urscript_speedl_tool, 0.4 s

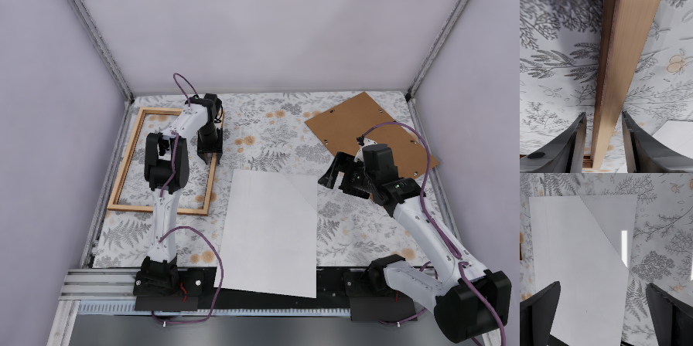R 201 801 412, -36 71 60, 88 48 -3, 86. L -188 942 583, -1 100 0, 100 1 4, 34. Camera 959, -2 87 49, 100 2 0

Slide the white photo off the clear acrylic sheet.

speedl(in_tool([-0.091, -0.002, 0.027, -0.43, -0.54, -0.05]), a=5) # right
rq_move(75) # right
speedl(in_tool([-0.090, 0.143, -0.135, -0.50, 0.13, -0.32]), a=5) # left
rq_move(139) # left
